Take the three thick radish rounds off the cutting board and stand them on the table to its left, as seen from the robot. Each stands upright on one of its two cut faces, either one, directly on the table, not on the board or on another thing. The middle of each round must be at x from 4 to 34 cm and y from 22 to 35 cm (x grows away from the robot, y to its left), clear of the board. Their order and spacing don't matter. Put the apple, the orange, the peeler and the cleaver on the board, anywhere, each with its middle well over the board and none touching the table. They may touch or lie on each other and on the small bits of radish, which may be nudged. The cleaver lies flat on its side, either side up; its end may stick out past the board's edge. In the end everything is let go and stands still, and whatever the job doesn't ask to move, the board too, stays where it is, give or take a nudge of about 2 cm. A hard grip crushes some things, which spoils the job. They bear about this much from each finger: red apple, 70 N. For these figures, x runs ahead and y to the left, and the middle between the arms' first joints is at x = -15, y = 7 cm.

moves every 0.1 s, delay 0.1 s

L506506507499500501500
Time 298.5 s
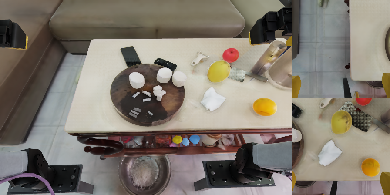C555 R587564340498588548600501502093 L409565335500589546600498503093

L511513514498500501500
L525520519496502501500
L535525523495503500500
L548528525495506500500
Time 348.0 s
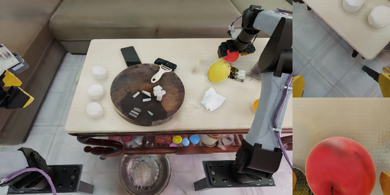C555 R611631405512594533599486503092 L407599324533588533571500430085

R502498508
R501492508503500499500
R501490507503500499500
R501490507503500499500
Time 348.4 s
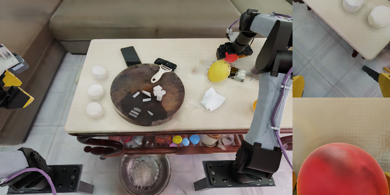C555 R611633406512594532599486504092 L407599324533588533571500430085

R501490507503500499500
R501490507503500499500
R501492506
R501496503
hold
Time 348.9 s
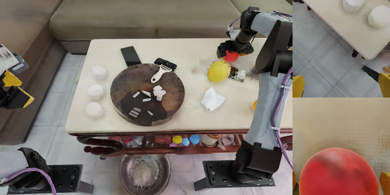C555 R612630407513593535599485503092 L407599324533588533571500430085

hold
hold
R500500500500500500492
R500500500500500500492
R500500500500500500485
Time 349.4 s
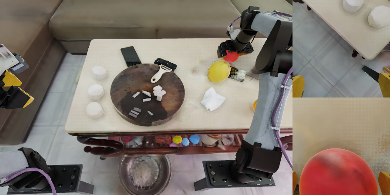C555 R612630407513593535599485503087 L407599324533588533571500430085

R500500500500500500485
R500500500500500500485
R500500500500500500485
R500500500500500500485
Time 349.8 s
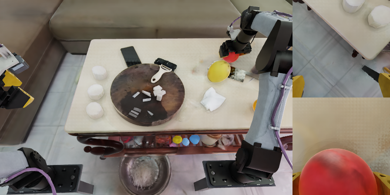C555 R612630407513593535599485503070 L407599324533588533571500430085

R500500500500500500485
R500500500500500500492
R500500500500500500492
R497488496499501500492
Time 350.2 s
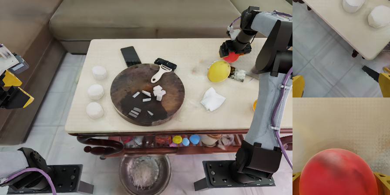C555 R612630407513593535599485503069 L407599324533588533571500430085

R495475492
R488461493500502499490
R481449494502502498490
R463443496504502498490
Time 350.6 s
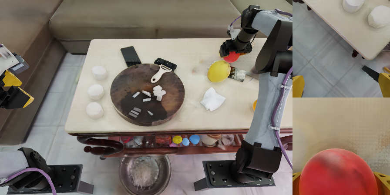C555 R611629406513594533599486503069 L407599324533588533571500430085

R448439496505501498490
R435435495507500498490
R429432494509500497490
R430436486509500498490
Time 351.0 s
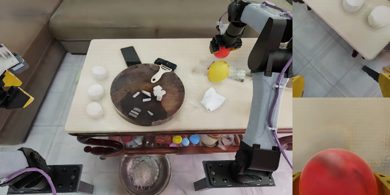C555 R593621407512594533599485508069 L407599324533588533571500430085

R432443476507501499490
R436454465504501500490
R439461460503502500490
R440465457503502501490
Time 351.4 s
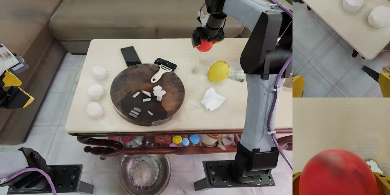C555 R568611403510592538598484514069 L407599324533588533571500430085

R440466457503502501490
R440467458504501502490
R440468460504501502490
R440475461503500501490
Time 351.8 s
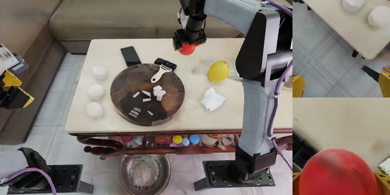C555 R544607392506592538597486520069 L407599324533588533571500430085

R440481464503500501490
R444490468502500499490
R447496473501501499490
R456511485501502499490
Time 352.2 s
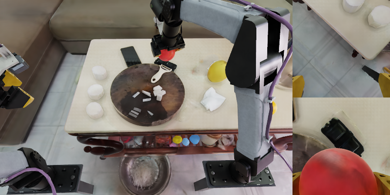C555 R520606381501592539595487527069 L407599324533588533571500430085

R462529495501502499490
R478541498500503498490
R486540503501503499490
R498525502502503499490
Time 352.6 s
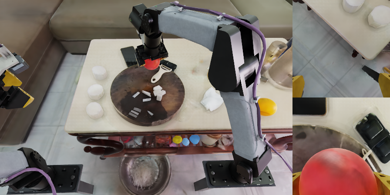C555 R506616377501593536594487531069 L407599324533588533571500430085

R505513501502503499490
R506504501502503499490
R505500502503503499490
R504500501503503499490
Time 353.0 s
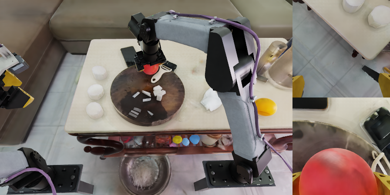C555 R506621377501594535594487531069 L407599324533588533571500430085

R505500501503503499490
R505500501503503499490
R505500502503503499490
R505500501502503499490
R505499501
R504500501
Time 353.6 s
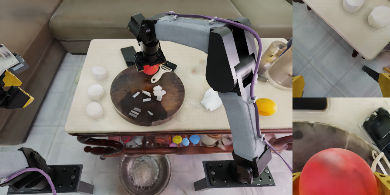C555 R506621377502593536594486530069 L407599324533588533571500430085

R504500501
R504500500
R504500500
R504500500
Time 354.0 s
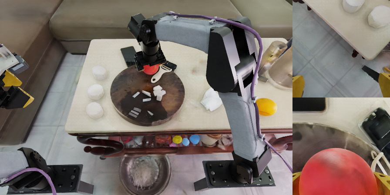C555 R506621377502593537595487529069 L407599324533588533571500430085

R503500500
R503500500
R503500499
R503500499
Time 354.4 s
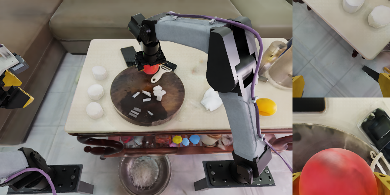C555 R506621377502593537595486528069 L407599324533588533571500430085

R502500499
R502500499
R502500499
R502500498
R502500498
R501500498
hold
R500500499499499500525
R500499499499499500525
R502486493498498498517
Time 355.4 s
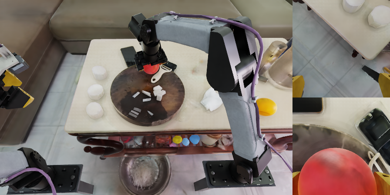C555 R508621378504593537595485527092 L407599324533588533571500430085

R502473488497497497500
R503453488499495497500
R503437491501493499500
R512432490502489498500
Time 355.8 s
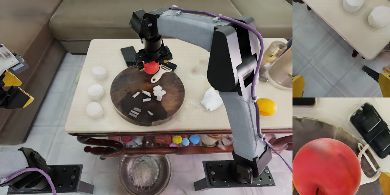C555 R510614376507594534594482529092 L407599324533588533571500430085

R522429487503486497500
R539432488503483496500
R549435492504481495500
R562449497502480491500
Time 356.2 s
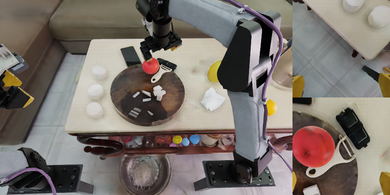C555 R518599374507593536590478538092 L407599324533588533571500430085

R571466498499479487500
R576483501495478484500
R577492503494478482500
R575499506492477482500
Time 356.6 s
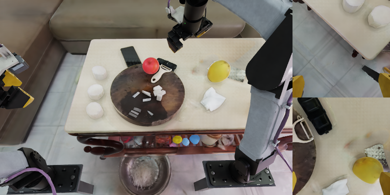C555 R548590376516593534579467552092 L407599324533588533571500430085

R573502509492477482500
R572498512493476483500
R572495514493476483500
R572497512491476483500
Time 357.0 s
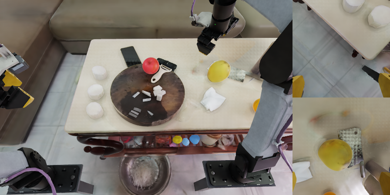C555 R572592378526592528566462565092 L407599324533588533571500430085

R572501512489476483500
R571510510485478485500
R571518509482480487500
R561528509482488491500
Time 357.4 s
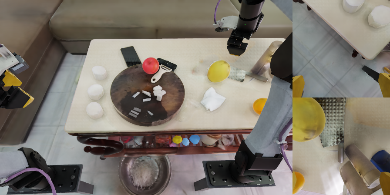C555 R599593378537591520548463579092 L407599324533588533571500430085

R552533509483494495500
R534541513487502499500
R522548513490508503500
R509547512493508504500
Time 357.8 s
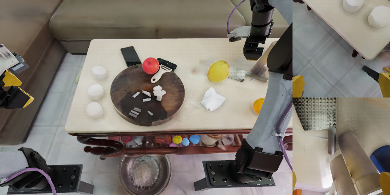C555 R618604381543590506546473585092 L407599324533588533571500430085

R501543511496507504500
R496526508499504504500
R494512507502503503500
R494503508503502502500
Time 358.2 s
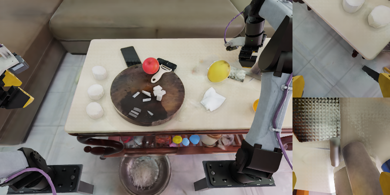C555 R621616382541591496551480584092 L407599324533588533571500430085

R494503508503501502500
R494503508503501502500
R494503507503501502500
R494503507503501502500
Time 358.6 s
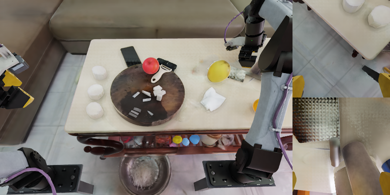C555 R621616382541591497552480583092 L407599324533588533571500430085

R494504506502500502500
R495504506
R497504504
R499503503
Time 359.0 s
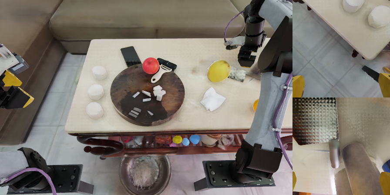C555 R620616383540592497553479582092 L407599324533588533571500430085

R499501502
hold
hold
hold
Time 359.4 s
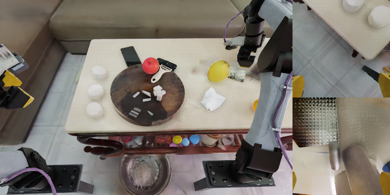C555 R620617383539592498553479582092 L407599324533588533571500430085

hold
hold
R505506501500500499460
R510512503501500498460
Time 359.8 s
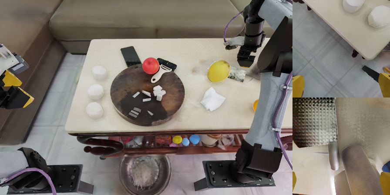C555 R620617384539592498553479582083 L407599324533588533571500430085

R513521501500500497460
R513528498498500497480
R516530495497500497489
R520531494496500497500
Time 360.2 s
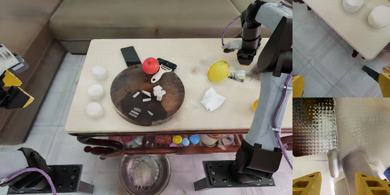C555 R620624384539592499553478582034 L407599324533588533571500430085

R522531491495500496500
R521531490495500496500
R517526489495500497500
R515522491496499497500
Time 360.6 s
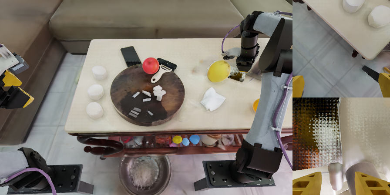C555 R624632383540592496555480581033 L407599324533588533571500430085

R512513492496499498500
R509508490495499498500
R508506490495500499500
R508506490495500499500
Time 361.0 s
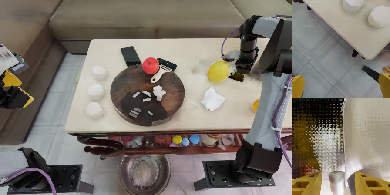C555 R625634382540592495555480581033 L407599324533588533571500430085

R508506491496500499500
R508506492496500499500
R508506491496500499500
R508506492496500499500
R507506492496500499500
R504506494497500499500
R500506495
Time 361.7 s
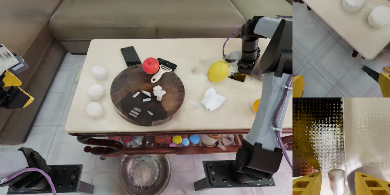C555 R627634381541591494554480582033 L407599324533588533571500430085

R498506496
R497506497
R496506498
R496506498
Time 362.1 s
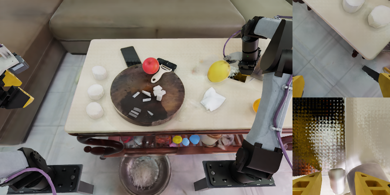C555 R628634381543590493554480582033 L407599324533588533571500430085

R496506498
R496506498
R496506498
R496506498
R496506498
R497504499499500502483
R499502499499500502483
R491503499499503504491
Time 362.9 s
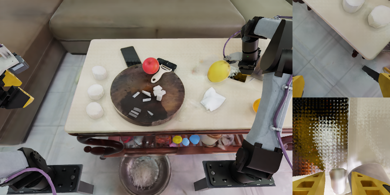C555 R628635380543590492554481582021 L407599324533588533571500430085

R484504499498506506500
R480503501499509507500
R478503503501512508500
R477503505503513509500
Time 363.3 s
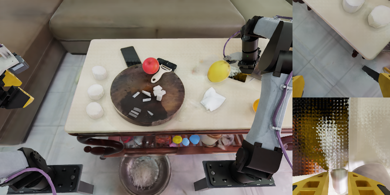C555 R628635380542590489557483580017 L407599324533588533571500430085

R477503508505515510500
R475503511507515511500
R474503514509515512500
R474503519512514512500
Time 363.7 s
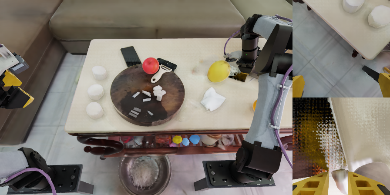C555 R627635381539591487567482572017 L407599324533588533571500430085

R474502524514513512500
R475500526515512512500
R476498528517510511500
R478499522513508509500
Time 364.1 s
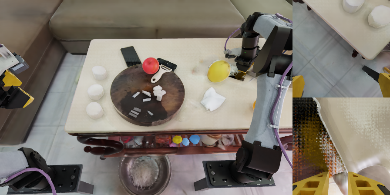C555 R625635384534594490575480563017 L407599324533588533571500430085

R479499516509506508500
R479499516509504508500
R479499516508503508500
R480499515508502508500
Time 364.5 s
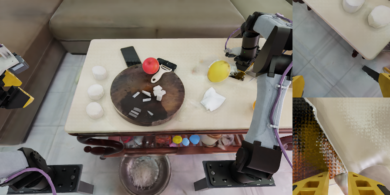C555 R625635384533594491577479560017 L407599324533588533571500430085

R480499516508502508500
R480499515508501508500
R480500515508501508500
R480499515508501508500
R480499515508501508500
R480499515508501508500
R480499515508501508500
R480500515508501508500
R480499515508501508500
R480499515508501508500
R500500500500500500500
hold
R498500501
R496500503
R497493499498496500515
R498486494495492499515
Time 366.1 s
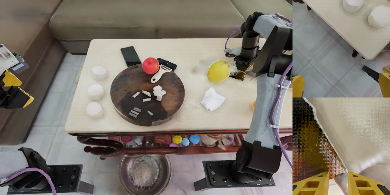C555 R625635384534594491577478560023 L407599324533588533571500430085

R499486498496488498509
R500486502497486497500
R501486501497485496500
R502486502497484496500
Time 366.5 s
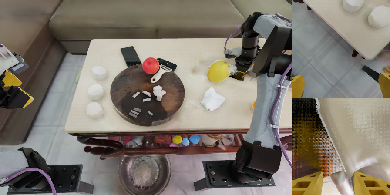C555 R626635383536593490570480569031 L407599324533588533571500430085

R502487502497485497500
R502489503497486497500
R500492501498489499500
R497495499498492501500
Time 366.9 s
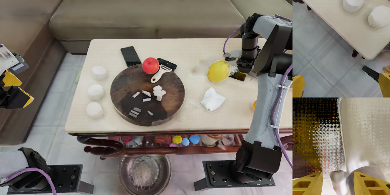C555 R627635382539591489561483578031 L407599324533588533571500430085

R496495500500495501500
R496494501
R496494502
R495494502
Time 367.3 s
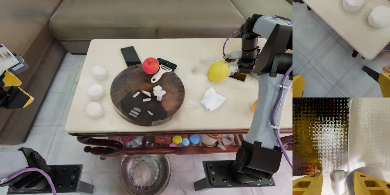C555 R627635382540591489557485581031 L407599324533588533571500430085

R495494502
R495494502
R495494502
R495494502
R496494502
R495494502
R496494502
R495494502
R496494502
R496492502
R495490503
R496489502499495502500
R497490501497490504500
R498490500496487505500
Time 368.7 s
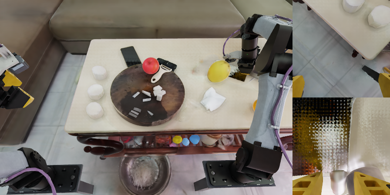C555 R627635382540591489555486582031 L407599324533588533571500430085

R499490499495486505500
R499491498497489504500
R499492498499493503500
R499492498500497503500
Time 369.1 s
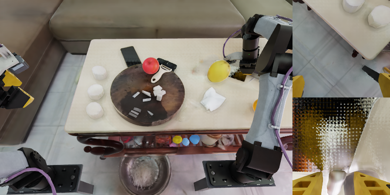C555 R628635381539591489544492589031 L407599324533588533571500430085

R499491499
R499491500
R499491500
R499491500
